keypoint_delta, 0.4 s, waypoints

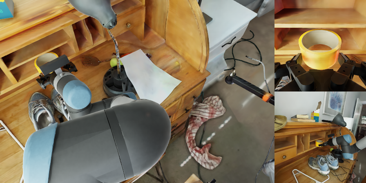R -327 687 559, -55 45 70, 79 0 61, 78. Camera 1015, 0 83 56, 100 0 0

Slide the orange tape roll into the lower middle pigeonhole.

R459504551532500525470500476
